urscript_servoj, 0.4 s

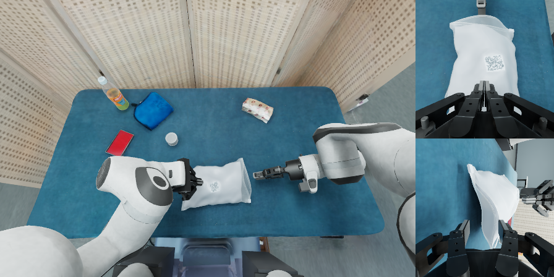R joints -9 27 -10 -134 60 101 60, 390 -190 65, -12 91 -40, -5 39 92, 42. L joints -35 -7 12 -160 -79 151 87, 349 46 117, 9 -58 -81, -99 -13 -1, 1. Camera 246 3 756, 40 2 -92, 4 -100 -1
servoj([-0.1615, 0.4775, -0.1716, -2.3439, 1.0480, 1.7568, 1.0462]) # right
rq_move(129) # right
servoj([-0.6109, -0.1258, 0.2131, -2.7981, -1.3749, 2.6303, 1.5135]) # left
rq_move(252) # left

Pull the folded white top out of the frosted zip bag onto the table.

servoj([-0.1339, 0.4821, -0.1256, -2.3826, 1.1054, 1.8200, 1.0290]) # right
servoj([-0.6323, -0.0155, 0.2035, -2.7616, -1.4908, 2.6373, 1.6183]) # left
rq_move(255) # left
